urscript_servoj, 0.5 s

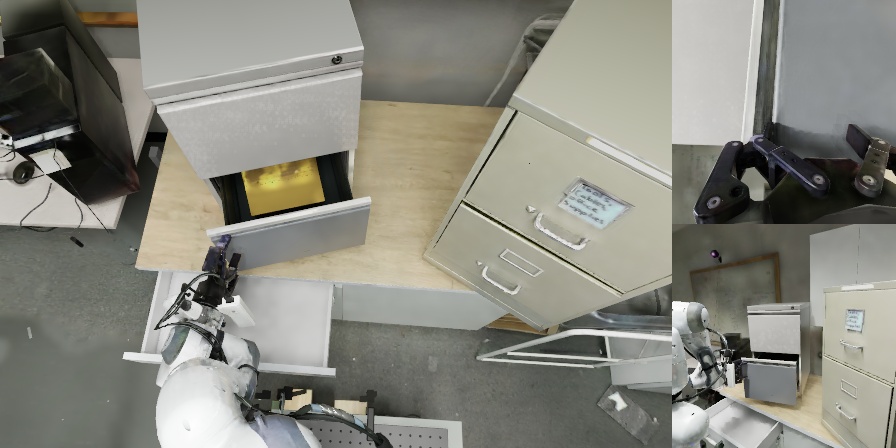R joints 8 3 32 -148 -122 115 57, 531 221 269, 97 -18 -16, -18 -9 -98, 88. Camera 196 -58 1299, 36 3 -93, 6 -100 -1
servoj([0.1458, 0.0590, 0.5534, -2.5780, -2.1334, 2.0077, 0.9893])
rq_move(0)

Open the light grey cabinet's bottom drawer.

servoj([0.1501, -0.1503, 0.5520, -2.6646, -1.9794, 2.2073, 0.9083])
